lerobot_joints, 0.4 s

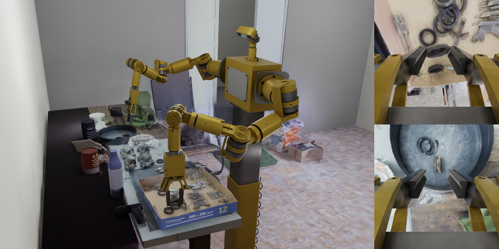R joints -31 39 62 -80 54 111 23, 563 -462 109, 20 -1 -98, 0 -100 1, 43. L joints 13 56 -30 -56 -66 103 66, 560 482 64, 1 1 -100, -99 13 -1, 43. Camera 936 1678 869, -32 -88 -34, -94 34 0
{"right_j1.pos": -30.9, "right_j2.pos": 39.4, "right_j3.pos": 61.6, "right_j4.pos": -80.4, "right_j5.pos": 54.1, "right_j6.pos": 110.8, "right_j7.pos": 23.4, "right_grip.pos": 47, "left_j1.pos": 12.5, "left_j2.pos": 56.2, "left_j3.pos": -29.8, "left_j4.pos": -55.7, "left_j5.pos": -66.4, "left_j6.pos": 103.1, "left_j7.pos": 65.9, "left_grip.pos": 47}

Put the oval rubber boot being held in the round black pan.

{"right_j1.pos": -27.6, "right_j2.pos": 49.1, "right_j3.pos": 62.3, "right_j4.pos": -80.8, "right_j5.pos": 54.8, "right_j6.pos": 114.2, "right_j7.pos": 31.4, "right_grip.pos": 48, "left_j1.pos": 11.8, "left_j2.pos": 63.5, "left_j3.pos": -32.5, "left_j4.pos": -59.9, "left_j5.pos": -69.9, "left_j6.pos": 104.5, "left_j7.pos": 53.4, "left_grip.pos": 35}
